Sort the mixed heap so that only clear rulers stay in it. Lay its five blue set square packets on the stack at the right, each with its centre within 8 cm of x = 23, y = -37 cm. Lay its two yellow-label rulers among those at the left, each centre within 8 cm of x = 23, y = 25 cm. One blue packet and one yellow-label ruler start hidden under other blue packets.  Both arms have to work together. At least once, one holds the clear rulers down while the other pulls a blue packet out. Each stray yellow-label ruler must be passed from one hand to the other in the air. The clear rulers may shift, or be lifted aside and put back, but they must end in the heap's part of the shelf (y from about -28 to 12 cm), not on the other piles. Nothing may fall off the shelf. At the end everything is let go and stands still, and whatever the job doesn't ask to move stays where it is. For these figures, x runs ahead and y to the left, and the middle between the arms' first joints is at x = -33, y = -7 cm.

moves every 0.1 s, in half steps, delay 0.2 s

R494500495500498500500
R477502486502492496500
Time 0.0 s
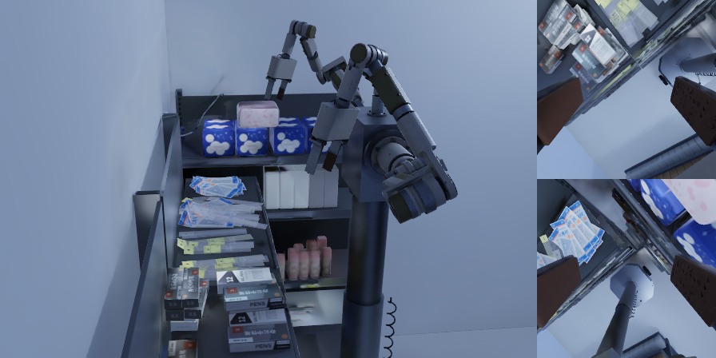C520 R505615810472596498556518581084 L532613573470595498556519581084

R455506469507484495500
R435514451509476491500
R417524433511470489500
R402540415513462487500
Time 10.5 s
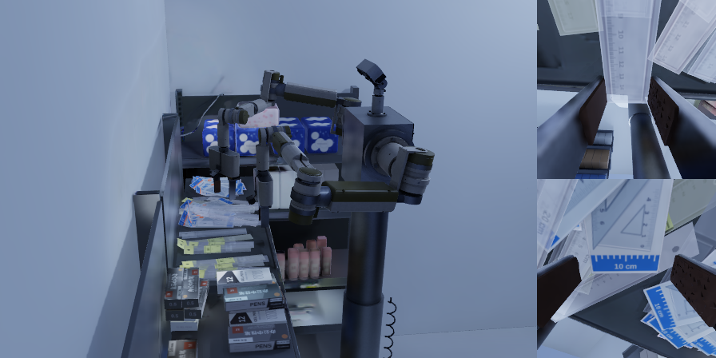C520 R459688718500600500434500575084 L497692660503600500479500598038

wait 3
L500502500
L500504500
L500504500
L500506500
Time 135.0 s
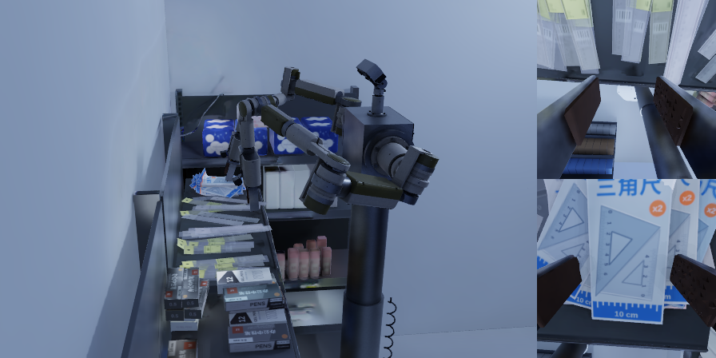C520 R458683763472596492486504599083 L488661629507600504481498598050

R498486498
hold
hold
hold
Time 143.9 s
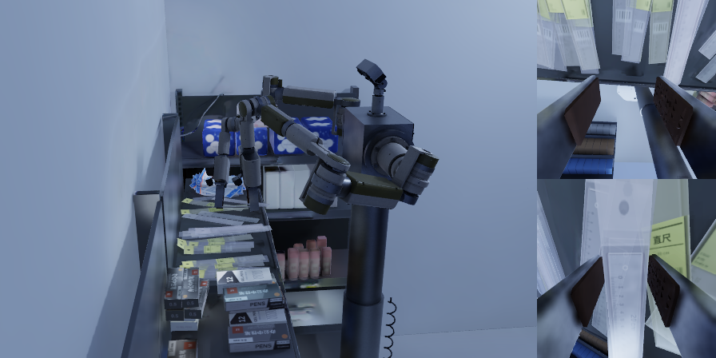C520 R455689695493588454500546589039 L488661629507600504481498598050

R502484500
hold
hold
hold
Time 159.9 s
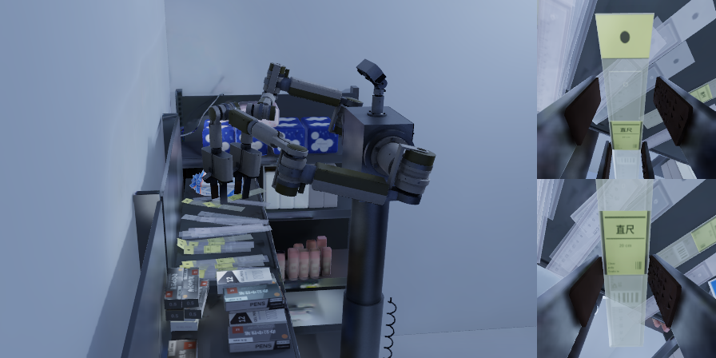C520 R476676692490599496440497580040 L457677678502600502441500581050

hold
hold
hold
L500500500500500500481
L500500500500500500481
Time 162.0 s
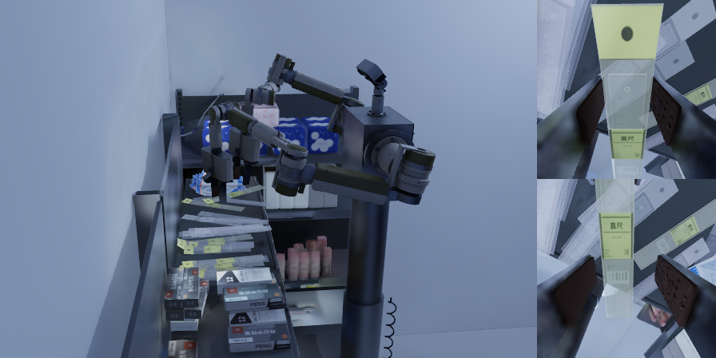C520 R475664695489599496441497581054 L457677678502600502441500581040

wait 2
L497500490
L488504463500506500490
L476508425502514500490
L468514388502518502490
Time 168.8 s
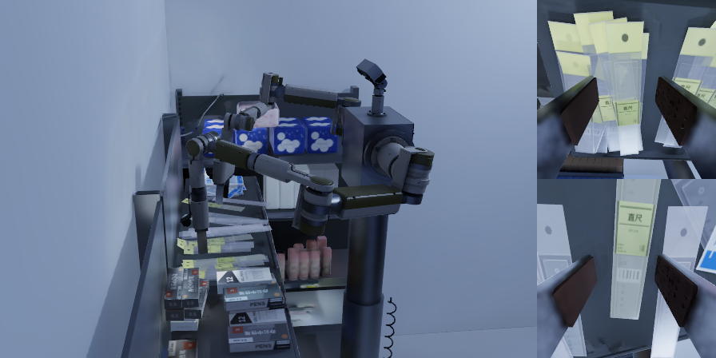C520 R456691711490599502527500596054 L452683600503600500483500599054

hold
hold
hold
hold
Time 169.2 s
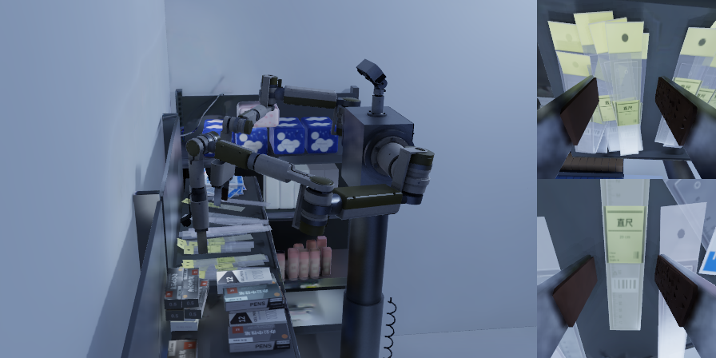C520 R455693712490599503533500595054 L452683600503600500483500599054

R500502500500500500493
R498504500500500500493
R498506500
R500506500
R500506500
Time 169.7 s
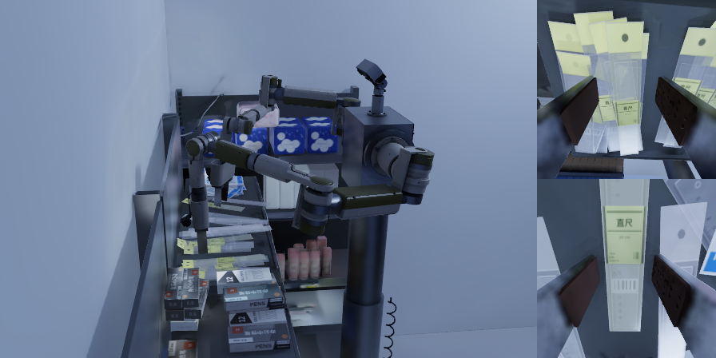C520 R455693712490599503533500595048 L452683600503600500483500599054

R500504498
R500504498
hold
R500504500
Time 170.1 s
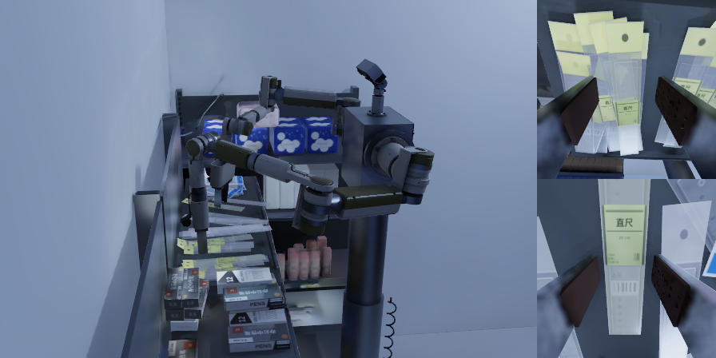C520 R455694712490599503533500595048 L452683600503600500483500599054

R500506500
R500506500
R500504500
R500504500
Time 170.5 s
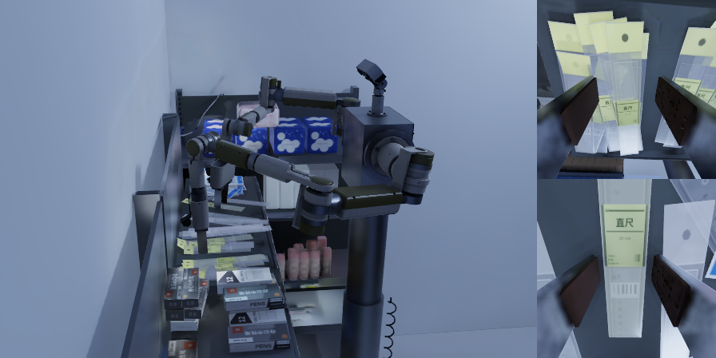C520 R455695712490599503533500595048 L452683600503600500483500599054

R500504500
R500506500
R500506500
R502506498
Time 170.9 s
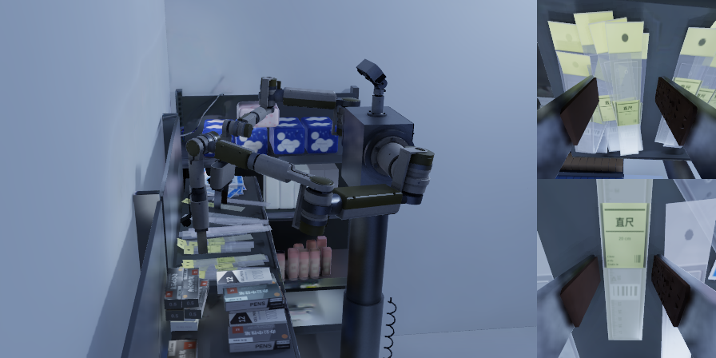C520 R455696712490599503533500595048 L452683600503600500483500599054

R500500500
R500500500
R500500500
R500498500
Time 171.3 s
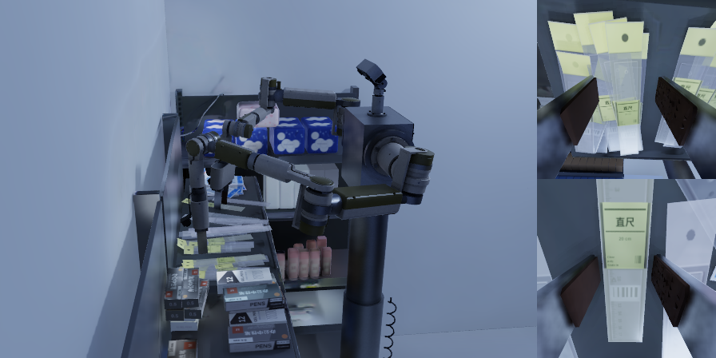C520 R455696712489599503533500595047 L452683600503600500483500599054

R502496500
hold
hold
hold
R500502498
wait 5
R500502500
R500504500
hold
hold
hold
hold
R500500500502500498500
R500502500504500498500
hold
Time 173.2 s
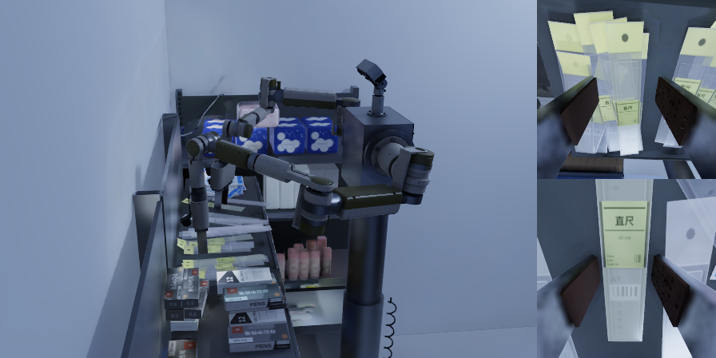C520 R455696712490599504533500595047 L452683600503600500483500599054

hold
hold
hold
R500500500498500502489
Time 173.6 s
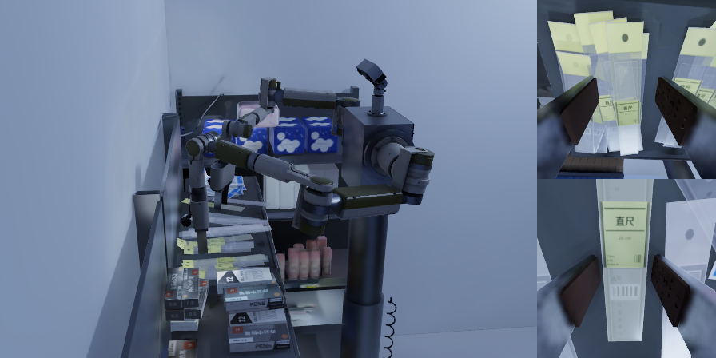C520 R455696712490599505532498595047 L452683600503600500483500599054

R500500500494500501489
R500500502496500502495
hold
hold
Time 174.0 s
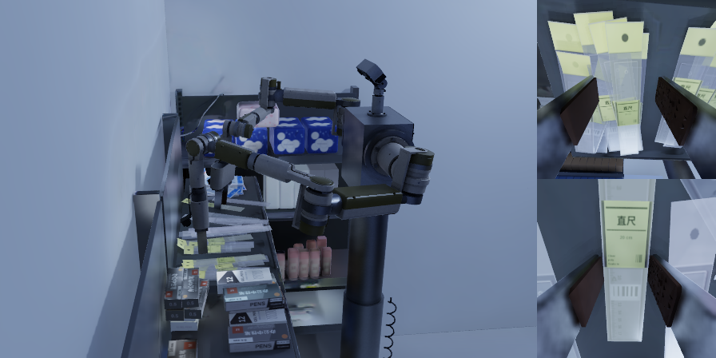C520 R455696711489599502533502594041 L452683600503600500483500599054

R500502502500500498506
hold
hold
hold
R502496498487500507500
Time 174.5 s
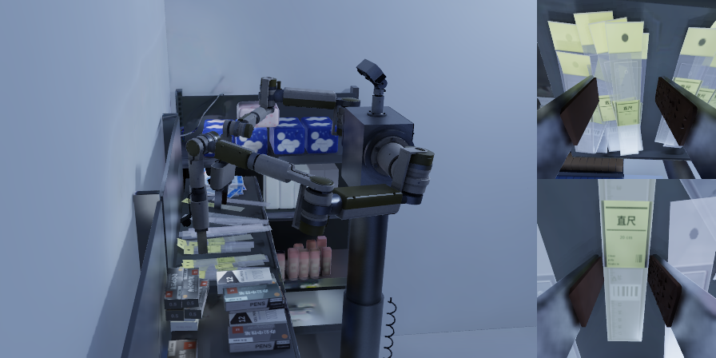C520 R455696711489599502533502594041 L452683600503600500483500599054

R504490496473500511500
R504490502469500511500
R501490506471500511500
R501490506471500511500
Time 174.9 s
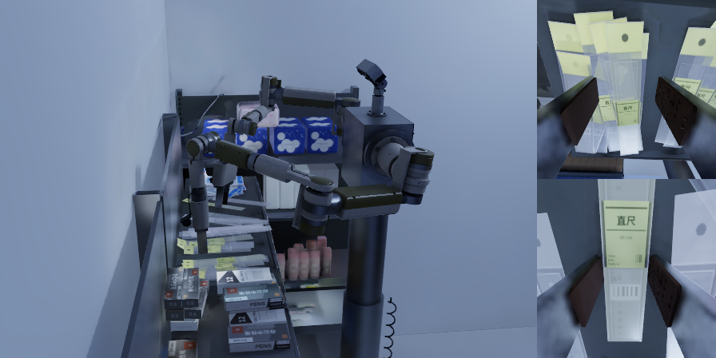C520 R456695710484598486532518593041 L452683600503600500483500599054

R503492506471500511500
R503492506471502511500
R505492507469502511500
R506496497479500506500
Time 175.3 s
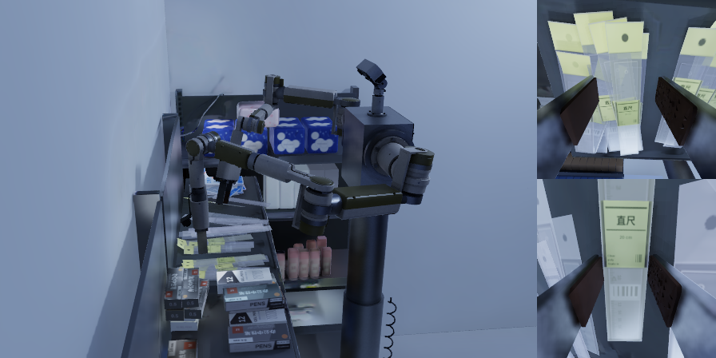C520 R457693710477592467529539587041 L452683600503600500483500599054

R505500487492500503500
R504498484
R506498485
R506498483
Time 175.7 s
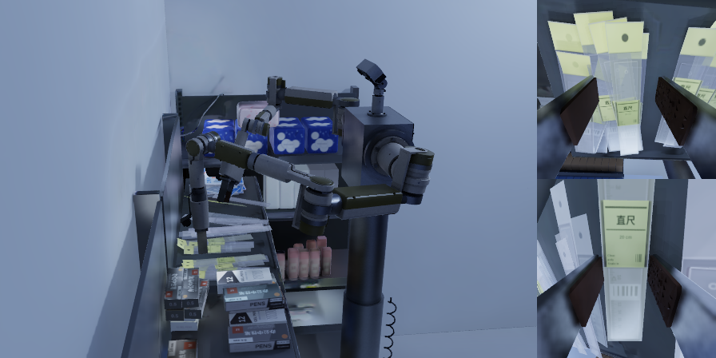C520 R457692709473586456528551581041 L452683600503600500483500599054

R506496481
R504498484
R511468491
R521440494
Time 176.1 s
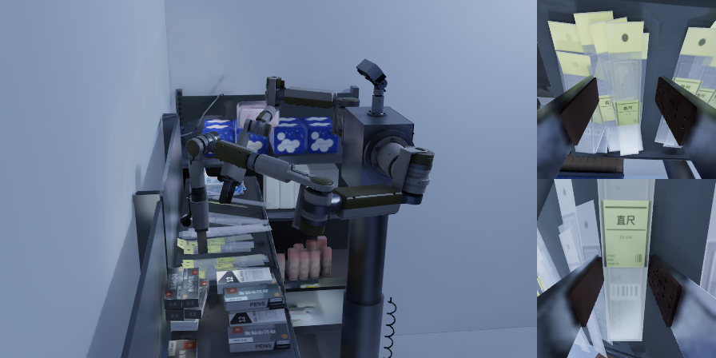C520 R459691705473585455527551581041 L452683600503600500483500599054

R513456495
R502486498
hold
hold
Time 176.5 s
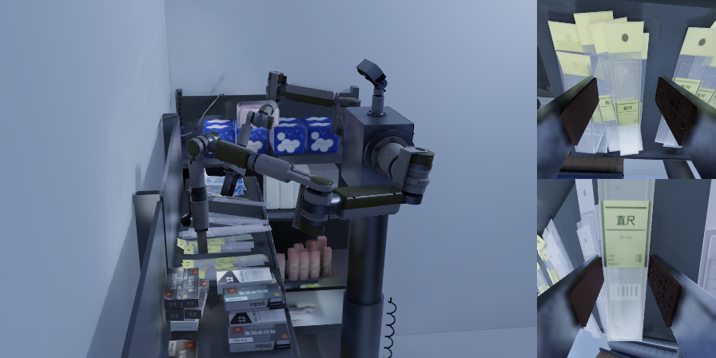C520 R461684704472585456528551581041 L452683600503600500483500599054

R500500500502498500500
R500500496506492501500
R503502488512484503500
R504504484517476506500
R508502479521468506500
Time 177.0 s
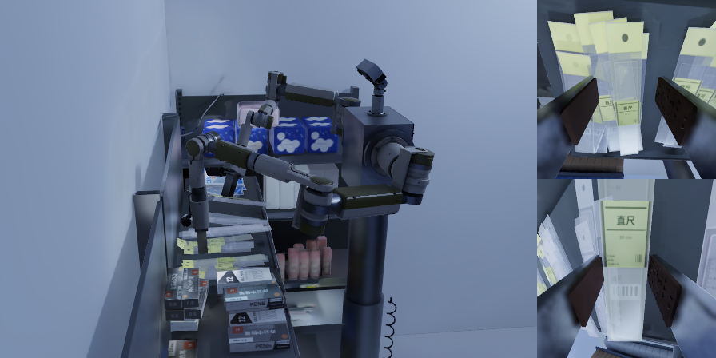C520 R462684703474587458522548585041 L452683600503600500483500599054

R512500477525464507500
R517500474527460507500
R523498470528456505500
R527496471528454503500
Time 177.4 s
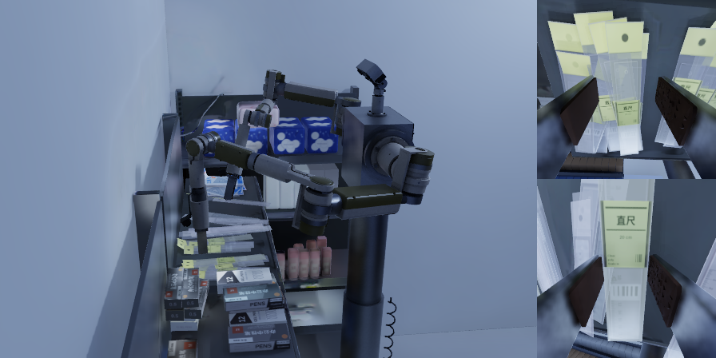C520 R464685699479593469496531595041 L452683600503600500483500599054

R529494471526452501500
R531492473524454499500
R533492477522458498500
R532492479520462498500
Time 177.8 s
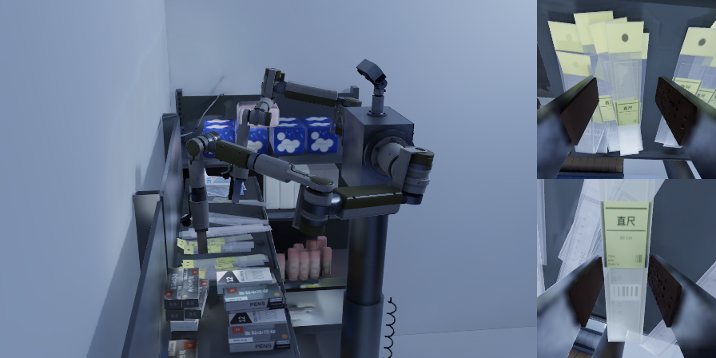C520 R469684695486597481466514593041 L452683600503600500483500599054

R528492483516468498500
R522492486510476499500
R513496491506486499500
R504498496
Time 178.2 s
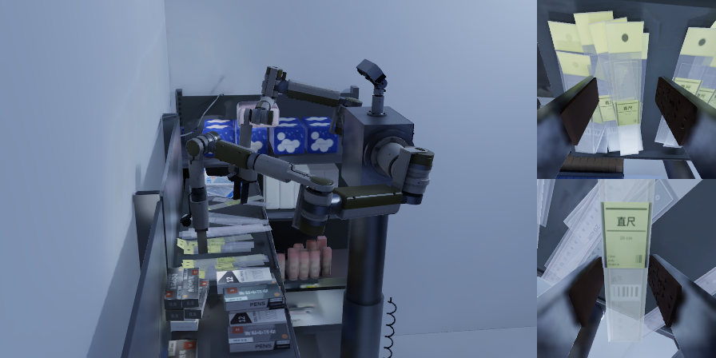C520 R476683691491599491442502581040 L452683600503600500483500599054

hold
hold
hold
hold
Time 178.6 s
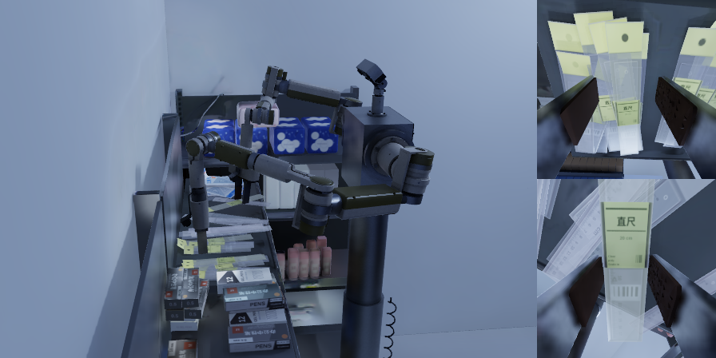C520 R476682691492599492440501580040 L452683600503600500483500599054

L497498512
L492494539500494500500
L488490577500486502500
L486486613500482502500
L487486641500480500500
L495484662500476500500
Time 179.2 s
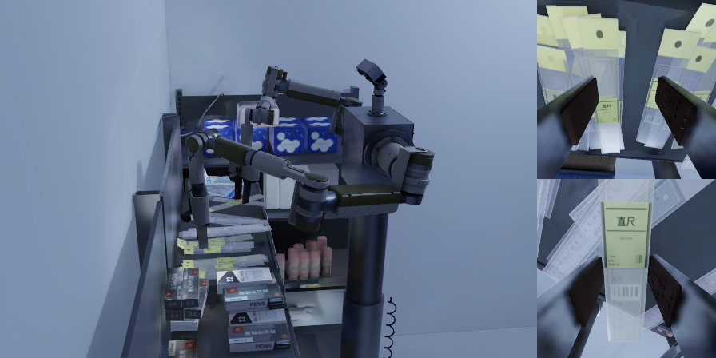C520 R476682691492599492440501580040 L450682614503600501474500597054

L506484674500474502500
L514488674500476502500
L525490666500476500500
L532492650500478500500
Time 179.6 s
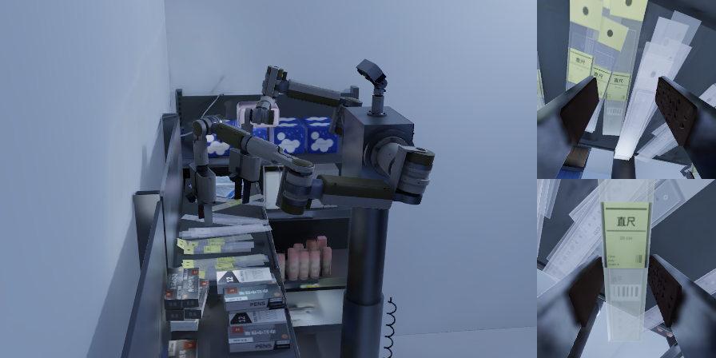C520 R476682691492599492440501580040 L450679644502600501457500590054

L533496628500482500500
L528498596500488500500
L518498556500494500500
L508500523
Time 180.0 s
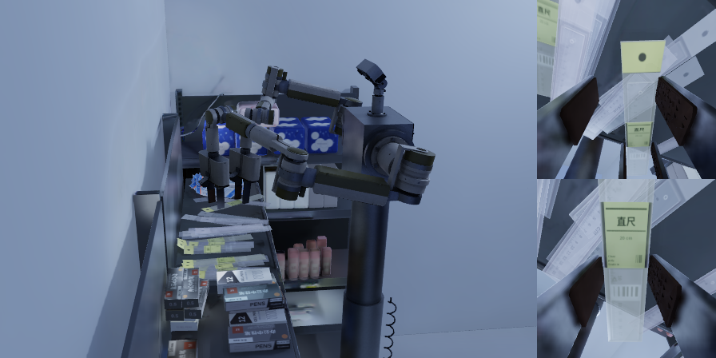C520 R476682691492599492440501580040 L457678675502600502442500582054

L501500506
hold
hold
hold
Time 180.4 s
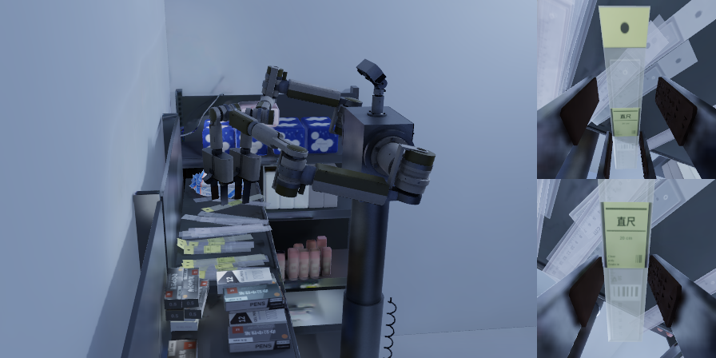C520 R476682691492599492440501580040 L458678678502600502442500581054

R500488502
R500476502
R498466502
R498462502
R498478500
R498494500
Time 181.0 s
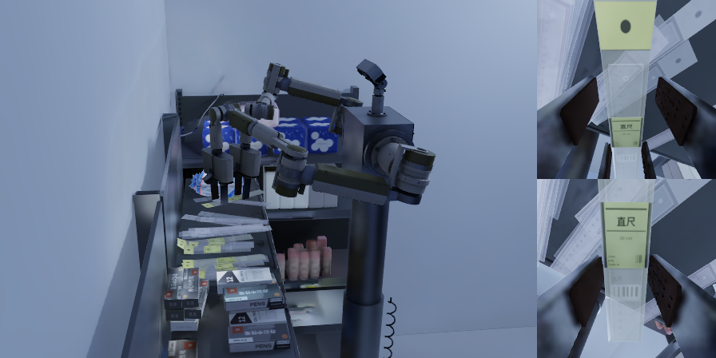C520 R476676691492599493440501580040 L458678678502600502442500581054

hold
hold
L500500500500500500477
L500500500500500500477
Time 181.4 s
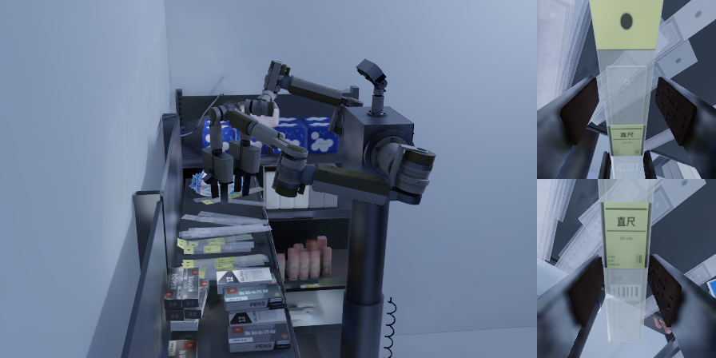C520 R476675691491599493440501580040 L458678678502600502442500581054

L500500498500500500491
L500500500500500500492
L500500500500500500492
hold
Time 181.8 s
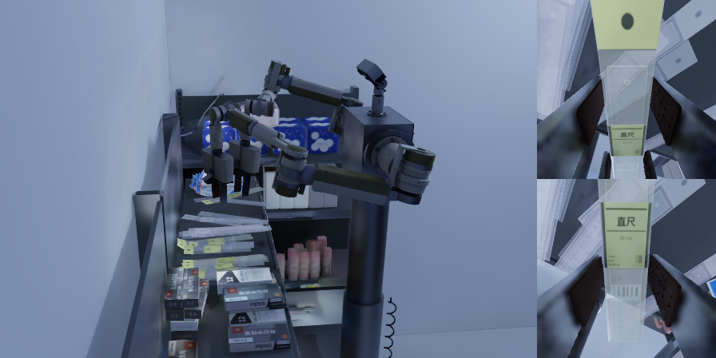C520 R476675691491599493440501580040 L458678678502600502441500581040

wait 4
R500498500500500500514
R500498500500500500514
R500482500500502500505
R500466500
R499448514
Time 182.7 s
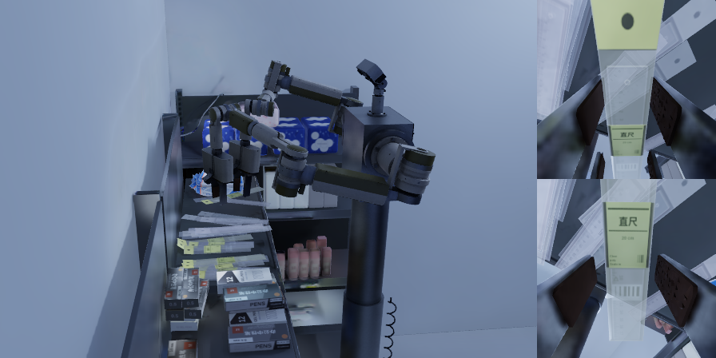C520 R476674691492599493440501580054 L458678678502600502441499581040

R497436530
R494460519
R495486506
R500498500
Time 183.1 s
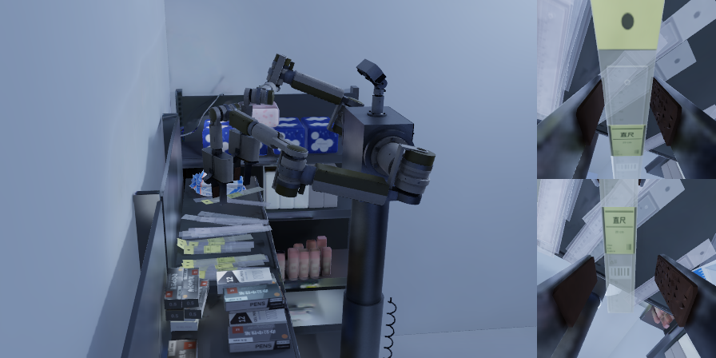C520 R476665694492599493440501580054 L458678678502600502441499581040

hold
L495502489
L486504462500506500490
L476508423500512500490
L470512388500518500490
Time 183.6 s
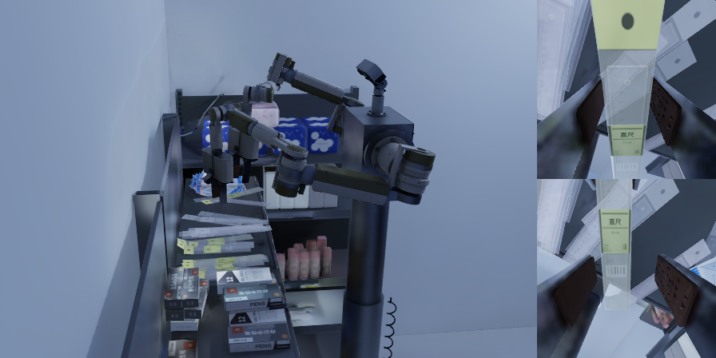C520 R475664695491599493440501580054 L457678677502600502443499582040

L469518360502522500490
L473524340502522500490
L482528327500524500490
L494530326500524500490
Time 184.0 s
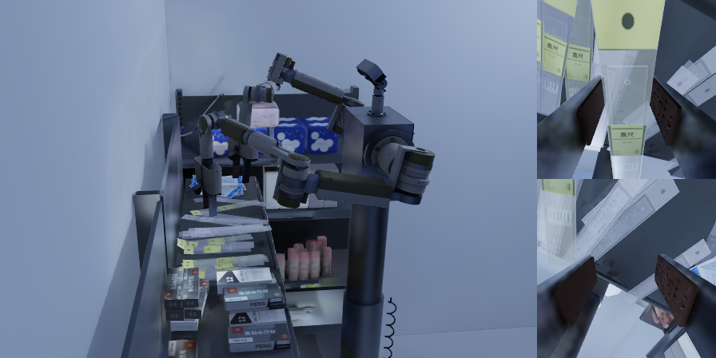C520 R475664695491599493440501580054 L450681648502600502458499591040

L506530332500522500490
L514530347500522500490
L518526371500518500490
L516520403498512500490
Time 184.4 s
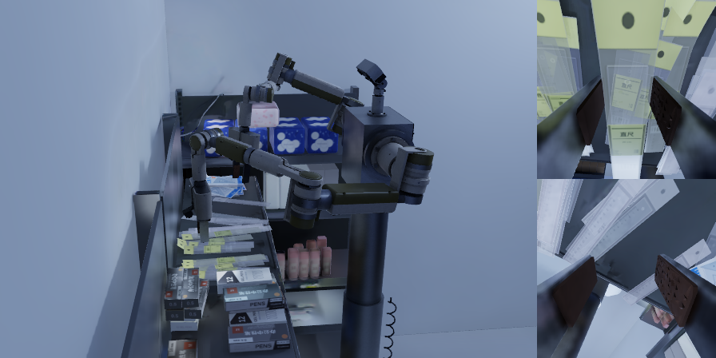C520 R475664695491599493440501580054 L451687614502600501477499597040

L512512441498506500490
L506506479
L500502496
hold
